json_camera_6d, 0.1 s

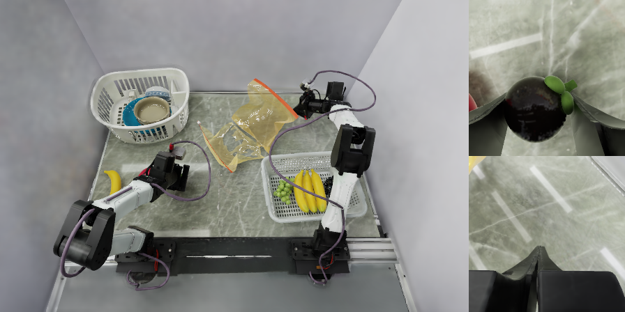R 262 -203 1118, -74 -24 63, 59 -69 43, 0. L -229 98 1013, 12 -12 99, 97 20 -10, 63. Camera 962, 1 -51 -86
{"right": {"position": [0.262, -0.203, 1.118], "rotation": [-0.331, -0.689, -0.644, 0.588, -0.685, 0.431], "gripper": 0.000}, "left": {"position": [-0.229, 0.098, 1.013], "rotation": [0.189, -0.972, -0.141, 0.975, 0.203, -0.095], "gripper": 0.063}}

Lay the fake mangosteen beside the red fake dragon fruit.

{"right": {"position": [0.260, -0.202, 1.119], "rotation": [-0.331, -0.686, -0.648, 0.576, -0.690, 0.437], "gripper": 0.000}, "left": {"position": [-0.230, 0.103, 1.016], "rotation": [0.190, -0.969, -0.155, 0.973, 0.207, -0.100], "gripper": 0.023}}
